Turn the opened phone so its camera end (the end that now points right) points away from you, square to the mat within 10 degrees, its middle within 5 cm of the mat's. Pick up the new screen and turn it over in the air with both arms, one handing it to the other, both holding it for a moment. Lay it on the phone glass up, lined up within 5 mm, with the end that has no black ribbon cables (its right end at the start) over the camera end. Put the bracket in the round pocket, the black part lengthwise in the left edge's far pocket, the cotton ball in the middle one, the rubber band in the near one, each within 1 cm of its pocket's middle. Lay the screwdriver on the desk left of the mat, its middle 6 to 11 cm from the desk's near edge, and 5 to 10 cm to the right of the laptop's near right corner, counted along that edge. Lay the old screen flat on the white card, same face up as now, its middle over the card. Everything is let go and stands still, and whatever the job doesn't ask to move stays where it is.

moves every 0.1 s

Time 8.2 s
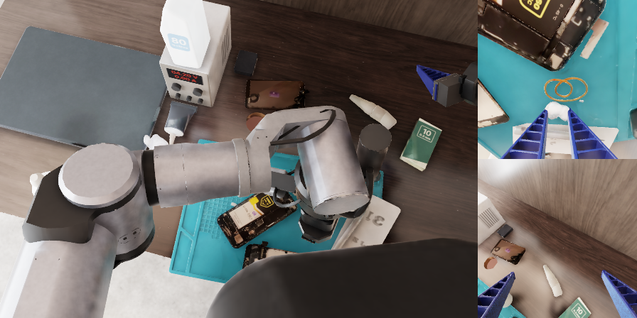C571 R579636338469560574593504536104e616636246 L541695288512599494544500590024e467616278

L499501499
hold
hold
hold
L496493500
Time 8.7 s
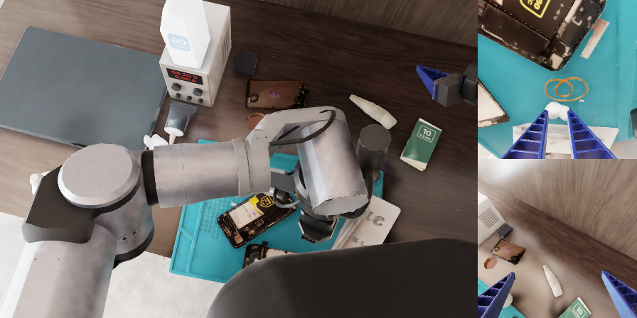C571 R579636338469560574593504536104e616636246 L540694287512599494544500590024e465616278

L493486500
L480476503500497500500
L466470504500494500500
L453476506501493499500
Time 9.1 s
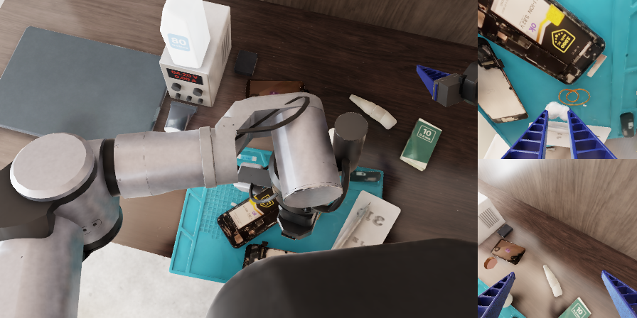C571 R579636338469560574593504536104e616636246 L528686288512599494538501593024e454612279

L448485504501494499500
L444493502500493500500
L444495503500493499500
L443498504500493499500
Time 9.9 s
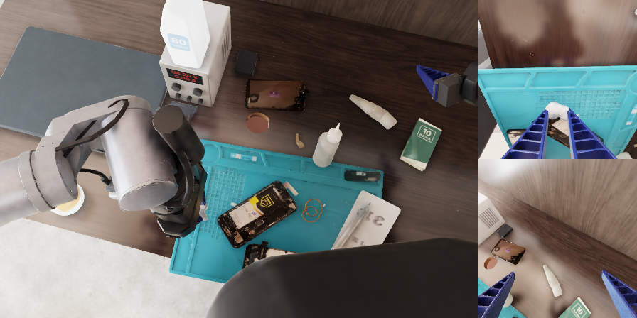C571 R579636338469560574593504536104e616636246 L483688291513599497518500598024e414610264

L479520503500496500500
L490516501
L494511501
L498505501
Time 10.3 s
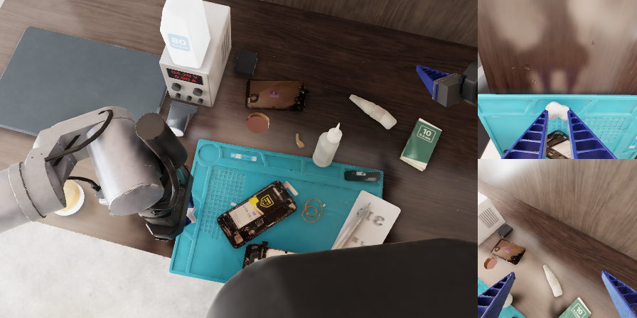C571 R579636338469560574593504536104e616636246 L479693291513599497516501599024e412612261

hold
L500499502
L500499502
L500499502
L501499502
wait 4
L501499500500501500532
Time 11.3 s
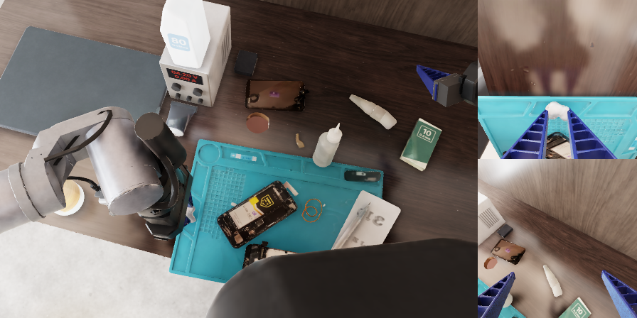C571 R579636338469560574593504536104e616636246 L479694291513599498516500599030e412612261

L500499500500501500532
L504492500500500500520
L508484500
L530478500501505502500
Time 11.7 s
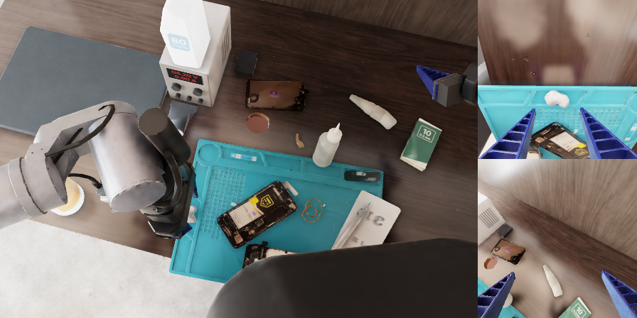C571 R579636338469560574593504536104e616636246 L482689291512599497517500599055e415611264

L549476500502510504500
L562485501502512504500
L565495501502512505500
L567501501502512505500e574508522
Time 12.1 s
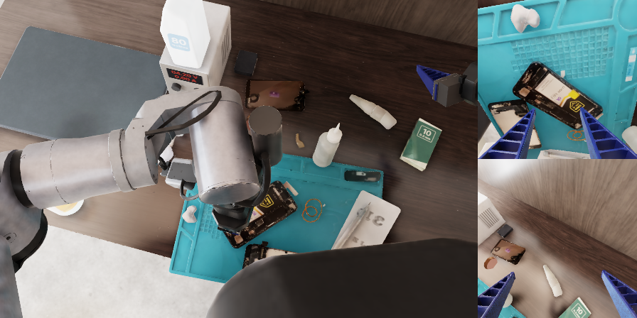C571 R579636338469560574593504536104e616636246 L509684292506600499533499594055e439612276

L567503502502511505500e577505513
L559507501501509505500
L550511502501509505500
L530513503501504503500
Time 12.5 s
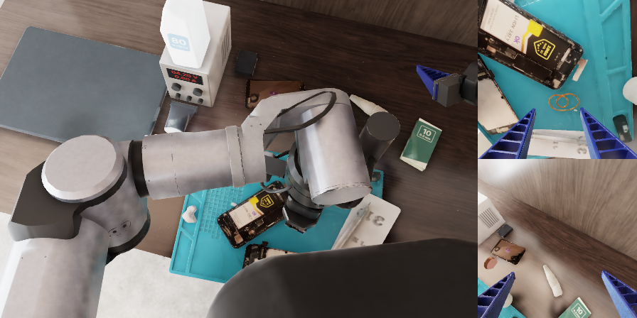C571 R579636338469560574593504536104e616636246 L532687293501600500546500589055e466613279

L516513502
L505508501
L501503499e503496501
Le500495502
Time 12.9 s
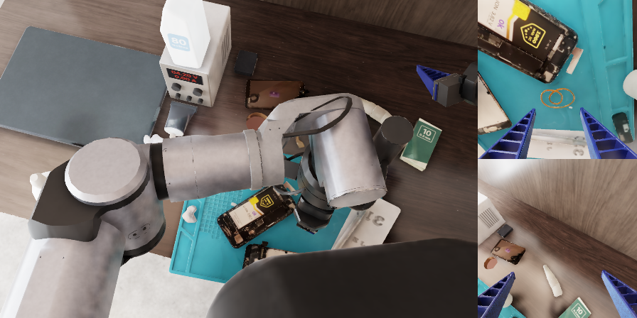C571 R579636338469560574593504536104e616636246 L535690293500600500545500589055e470613279

L498501501
L498501500
L499500500
L499503500
L499506500499501500500
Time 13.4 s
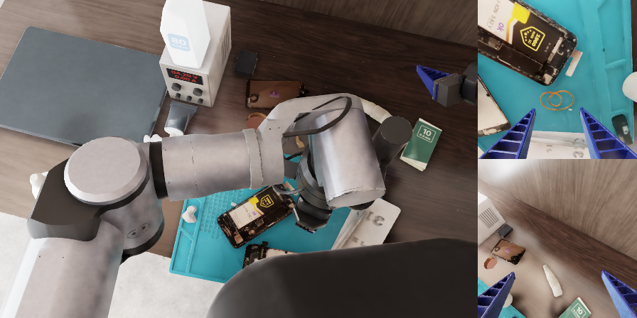C571 R579636338469560574593504536104e616636246 L535690293500600500545500589055e470613279

L500506500
L500506499
L501507498
L500505499e502495501
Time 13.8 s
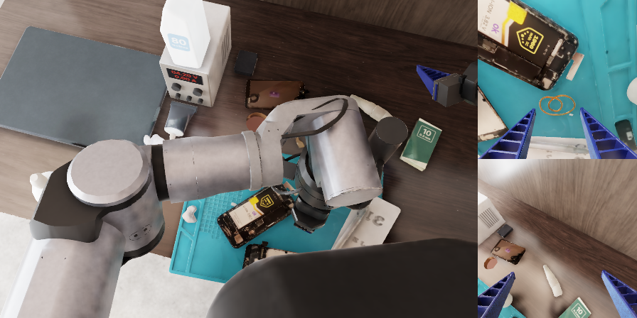C571 R579636338469560574593504536104e616636246 L535693293500600499546500589055e470613278

L500505499e502493502
L499506502
L499505501
L500503500
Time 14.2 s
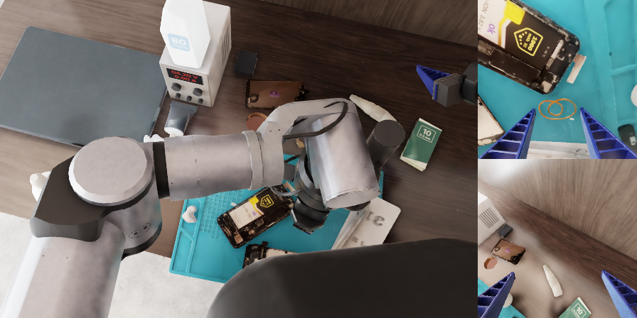C571 R579636338469560574593504536104e616636246 L535694293500600500546500589055e470612279

L501504500
L501505499
L500500500
hold
L500499500
L499498500
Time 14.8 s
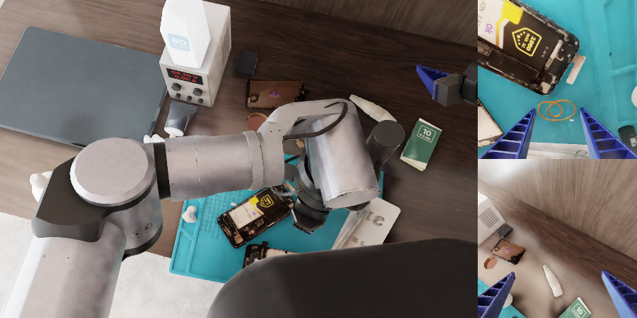C571 R579636338469560574593504536104e616636246 L535695293500600500546500589055e470612279

L499499500
hold
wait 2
L501500500500500500494
L501500500500500500494
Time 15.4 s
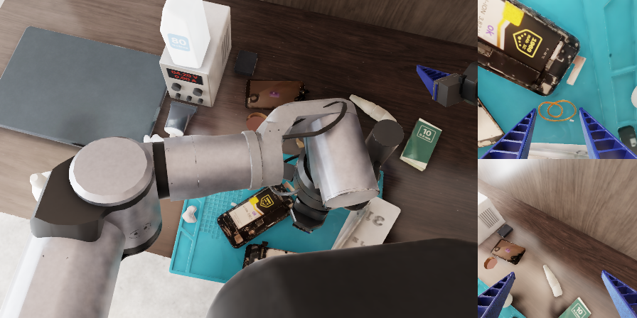C571 R579636338469560574593504536104e616636246 L535695293500600500546500589052e470612279

L501500499500500500488
L501500499500500500488
L500500499500500500488
L500500500500500500488
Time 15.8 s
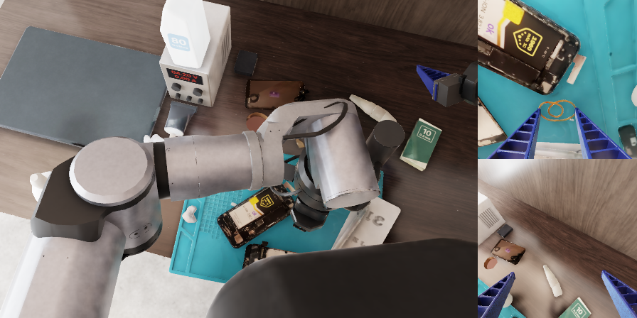C571 R579636338469560574593504536104e616636246 L535694293500600500546500589043e470612279

L500500500500500500494
L500500500500500500494
L497493499500500500494
L494486498500500500504
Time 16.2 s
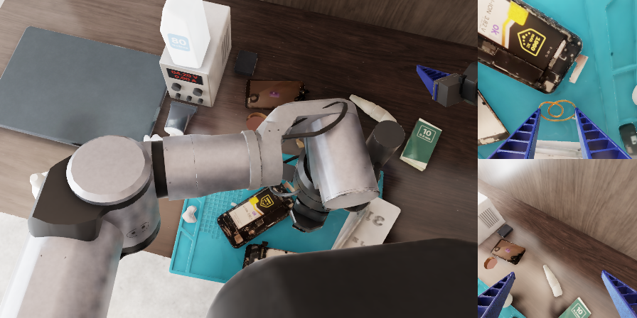C571 R579636338469560574593504536104e616636246 L534693293500600499546500589043e468611279

L478477495500497500500
L464472490500494500500
L453479486500494500500
L448488482500494499500
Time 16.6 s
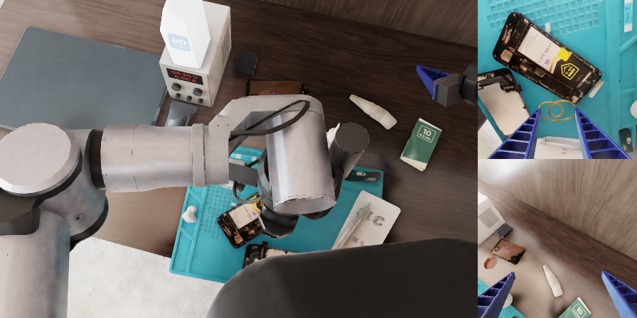C571 R579636338469560574593504536104e616636246 L518684289500600500537500593043e451607280

L443494480500494500500
L444497480500494500500
L444500481500494499500
L444502481500493499500
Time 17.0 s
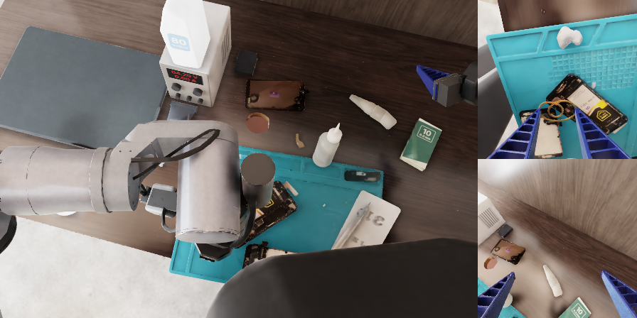C571 R579636338469560574593504536104e616636246 L494683281500600500528500596043e428606274

L449508482500493500500e450506470
L455514484500494500500e457509468
L467519487499496500500
L479522491499497500500
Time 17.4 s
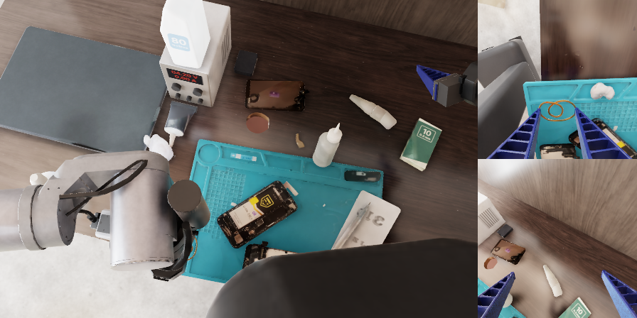C571 R579636338469560574593504536104e616636246 L478689276500600500520500598043e412608263

L488518494
L493513496
L497506499
L498502499
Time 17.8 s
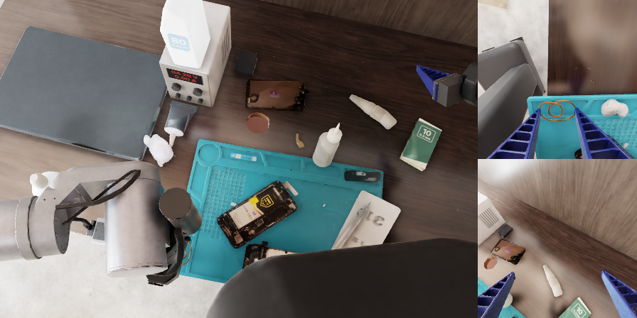C571 R579636338469560574593504536104e616636246 L475693274500600500519500598043e410610261

hold
hold
L499501500500500500514
L499500500500500500512
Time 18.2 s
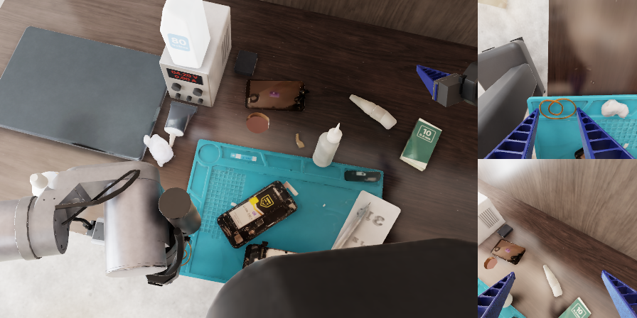C571 R579636338469560574593504536104e616636246 L475693274500600500519500598050e410610261

L504493500500500500507
L509487501
L520481504503513499500
L527479504505525499500
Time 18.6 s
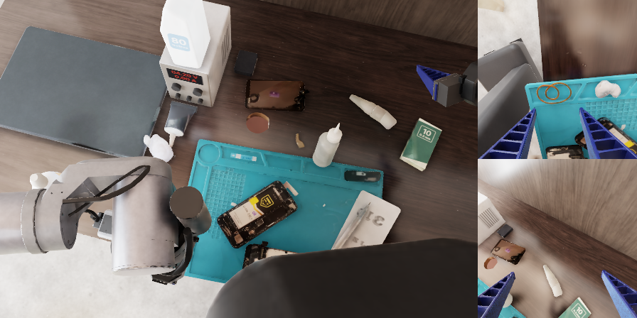C571 R579636338469560574593504536104e616636246 L480688275500600501532499595054e414609264

L535482504506530499500
L538487505506531499500
L539493505506531499500e532506518
L539495506507531499500e533507516
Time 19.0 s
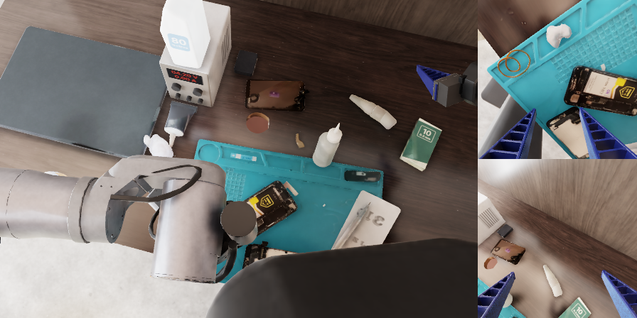C571 R579636338469560574593504536104e616636246 L496683277504599509571490570054e426609273

L541496505506530499500
L540498505506530499500
L540499505506530499500
L540499505506530500500
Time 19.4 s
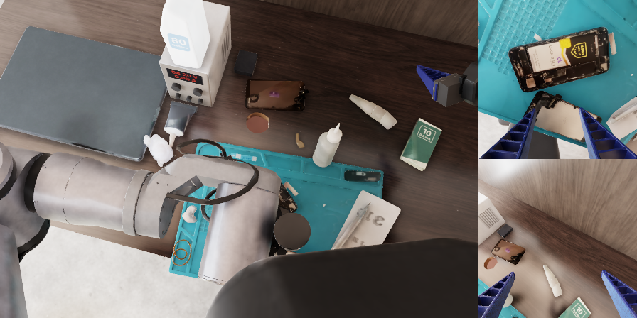C571 R579636338469560574593504536104e616636246 L513682279511598514594485530054e440609278

L541499505506531499500
L540499505506531499500e530502505
L539499505506530499500e530503503
L541498505506529499500
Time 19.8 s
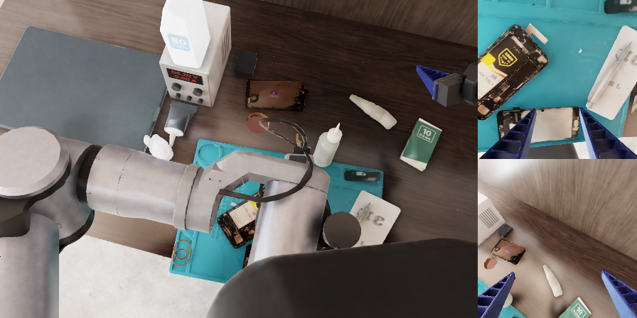C571 R579636338469560574593504536104e616636246 L530682281520597515597483482054e452609280

L541500506506529499500
L540503505506530499500
L534506505505526500500
L530507504504523500500
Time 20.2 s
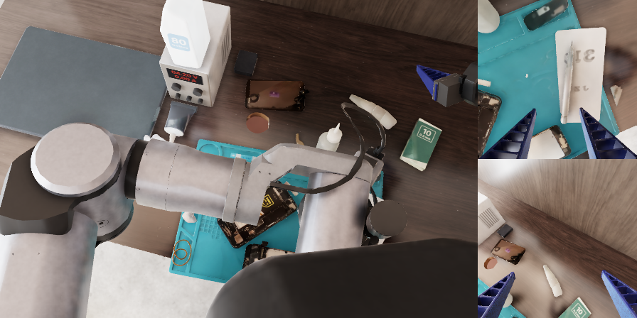C571 R579636338469560574593504536104e616636246 L546684283527595513580485442054e464608281

L522509503503512500500
L515510502
L508506501
L502501501
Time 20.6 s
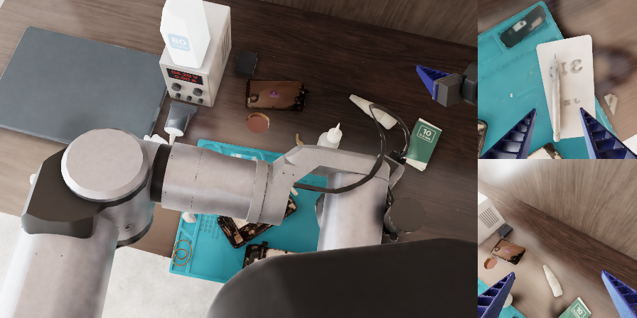C571 R579636338469560574593504536104e616636246 L551686283528595513576486437054e469609280

hold
hold
hold
L501501499500499500468
L501503499500499500468
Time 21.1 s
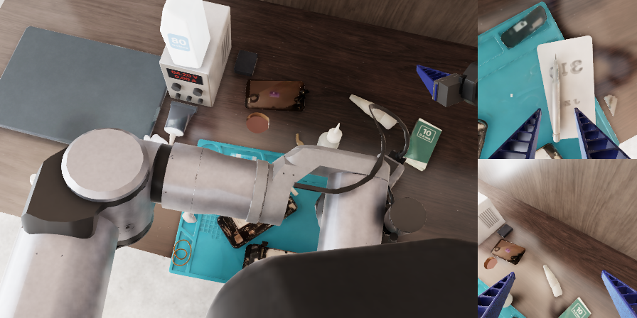C571 R579636338469560574593504536104e616636246 L551687283528595513577486437034e469609280

L502508498499498500481
L502512497499496500500
L501513497
L501512498
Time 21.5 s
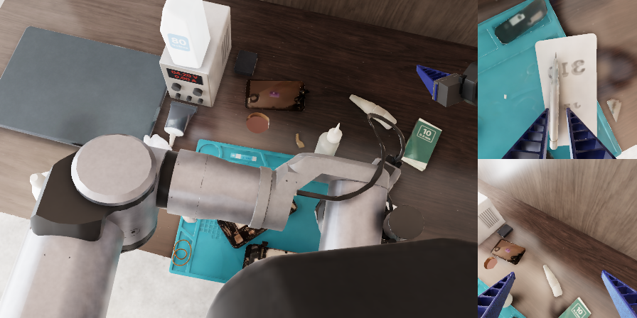C571 R579636338469560574593504536104e616636246 L552691283527595514579486440023e470611279

L500508499
L500505499e501497501
L501503499e501495501
hold
